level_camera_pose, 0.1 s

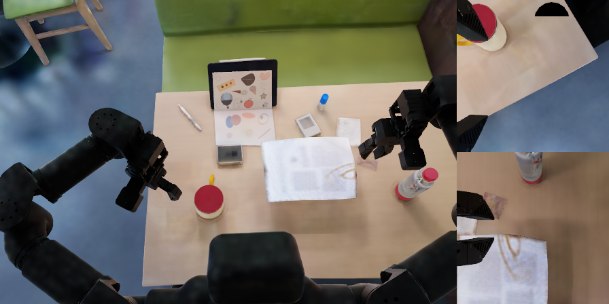R 419 973 411, 0 100 -1, -100 0 -4, 29. L -217 989 306, 0 100 0, -89 0 46, 108. Camera 1175, -1 92 40, 100 1 0
R605743353500600499400500496029 L446747326500600500411500546108

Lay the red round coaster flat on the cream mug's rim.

R605743353500600499400500496030 L445747326500600500411500546108
